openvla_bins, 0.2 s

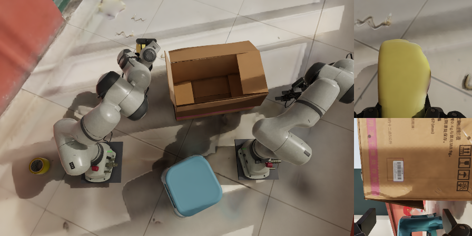R 619 -135 1263, -100 7 -2, 1 29 96, 88. L -215 -427 1401, -20 -30 93, 98 -5 19, 48. Camera 1335, -1 -29 -96

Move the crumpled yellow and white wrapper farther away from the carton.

128 128 128 128 128 128 255 127 126 126 128 128 128 22
